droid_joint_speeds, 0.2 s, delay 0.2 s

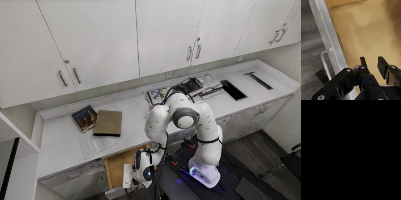R joints 26 27 28 -140 -100 149 -89, 283 384 31, 46 6 -89, 72 -61 33, 26. Camera -100 558 1185, 53 -47 -71, -67 -75 0

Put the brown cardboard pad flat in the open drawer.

[-0.03, 0.03, -0.03, 0.22, 0.29, -0.09, 0.32, 0.62]
